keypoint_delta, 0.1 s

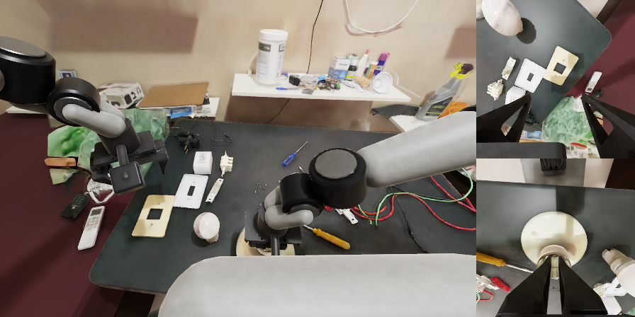R 65 432 164, 0 100 0, -100 0 6, 12. L -215 331 270, -1 100 0, -90 -1 -43, 88. Base. Camera 487, 0 71 70, 100 0 0

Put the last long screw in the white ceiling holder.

R501486502499501499499500499 L500500500496500498504501502
